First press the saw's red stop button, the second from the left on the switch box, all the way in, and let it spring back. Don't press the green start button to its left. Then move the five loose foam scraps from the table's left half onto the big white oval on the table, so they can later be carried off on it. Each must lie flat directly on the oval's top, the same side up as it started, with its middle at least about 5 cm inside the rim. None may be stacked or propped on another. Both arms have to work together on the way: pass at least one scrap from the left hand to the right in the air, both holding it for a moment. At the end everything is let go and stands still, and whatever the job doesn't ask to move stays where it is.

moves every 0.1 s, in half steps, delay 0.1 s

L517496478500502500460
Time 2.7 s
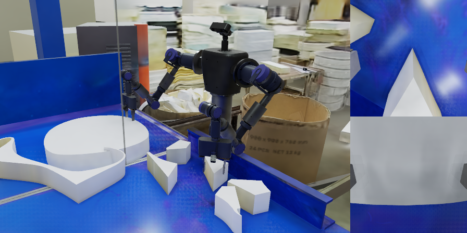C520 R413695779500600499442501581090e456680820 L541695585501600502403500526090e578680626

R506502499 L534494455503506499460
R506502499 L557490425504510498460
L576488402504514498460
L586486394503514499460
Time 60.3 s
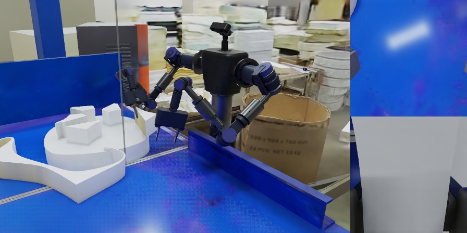C520 R438674727525587457413500450032e450674802 L480668618477597504596522514090e558650593

R399504556499538502490 L513518466497498493500
R403512527502540501490 L511512479499500494500
R435530512500528500490 L507506490
R463546505499516502490 L502502497
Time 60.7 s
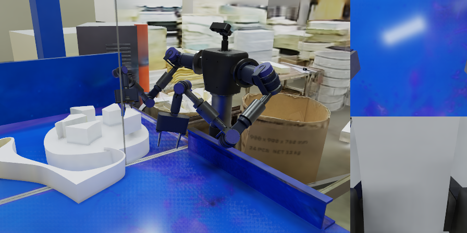C520 R417675740513587452403500474032e447674813 L483672610481598501597519514090e561650590

R487544501500506500490
R499534502
R502518501
R500506500
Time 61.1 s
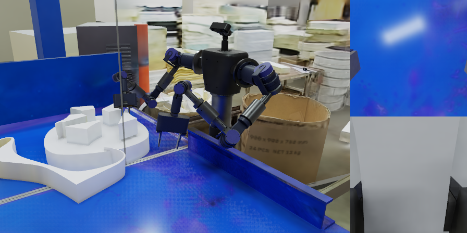C520 R412683741509587451402500481032e451677818 L483672610481598501597519514090e562651590

R500500500500500500540
R500498500500500500540
R500498500500500500540
R500498500500500500526
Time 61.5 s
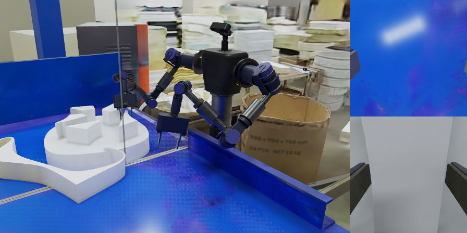C520 R412684741509587451402500482071e451677819 L483672610481598501597519514090e562651590

R500500500500500500511
hold
hold
hold
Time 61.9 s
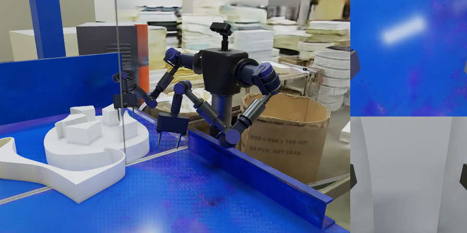C520 R412684741509587451402500482089e451677818 L483672610481598501597519514090e562651590

R500478500
R500458500
R499428504
R501404513
R502406525
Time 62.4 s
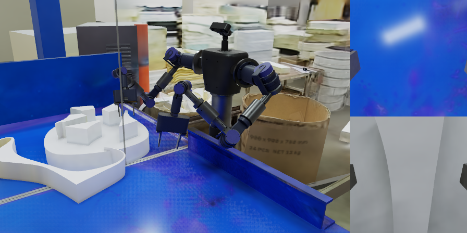C520 R413673741510587451402501482089e446673814 L483672610481598501597519514090e562651590

R506422535
R504450531
R502472525
R503488514e486494517
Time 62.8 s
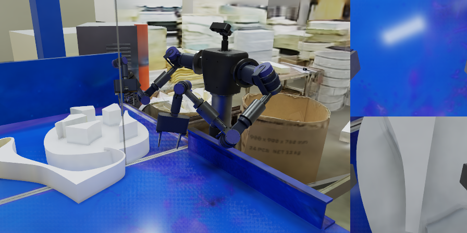C520 R414659747509587451402500481089e438667810 L483672610481598501597519514090e562651590

Re492498516
hold
hold
hold
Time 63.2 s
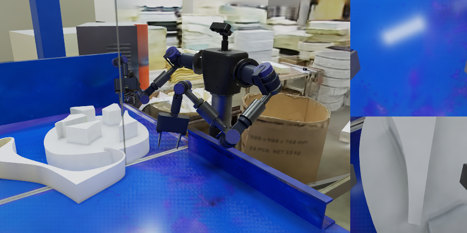C520 R414658749509587451402500482089e437666811 L483672610481598501597519514090e562651590

hold
hold
hold
hold
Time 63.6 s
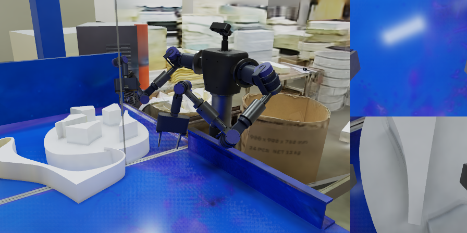C520 R414658749509587451402500482089e437666812 L483672610481598501597519514090e562651590

hold
hold
hold
hold
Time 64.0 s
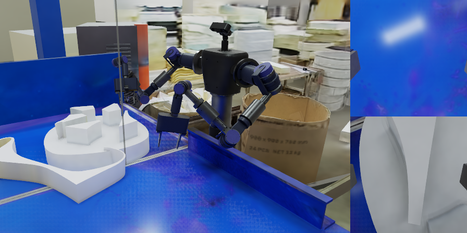C520 R414658749509587451402500482089e437666812 L483672610481598501597519514090e562651590

hold
hold
hold
hold
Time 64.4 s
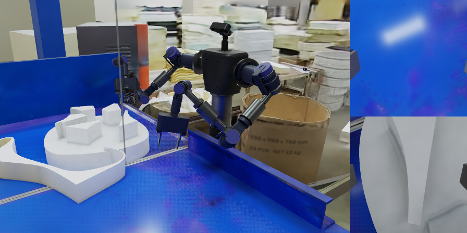C520 R414658749509587451402500482089e437666812 L483672610481598501597519514090e562651590

done
